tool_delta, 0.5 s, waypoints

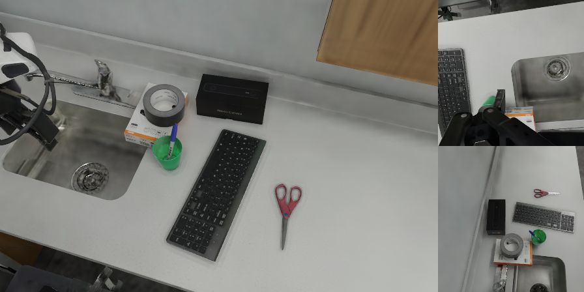R -336 564 376, 4 100 2, -92 3 40, 83. Camera 911, 0 84 54, 100 0 0

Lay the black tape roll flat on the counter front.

R446500537500500500499
